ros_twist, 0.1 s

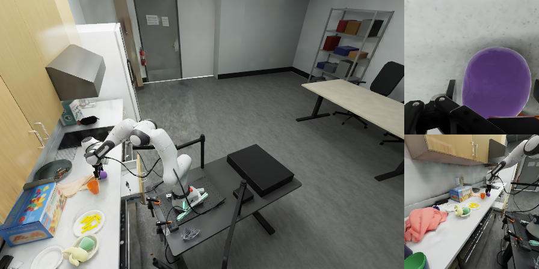R 473 -438 233, 1 1 -100, 30 95 1, 88. Camera 318 881 1377, -40 -71 -58, -87 49 0

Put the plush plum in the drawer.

twist: {linear: {x: 0.002, y: -0.001, z: -0.026}, angular: {x: 0.00, y: 0.00, z: 0.00}}
gripper: {position: 0.088}
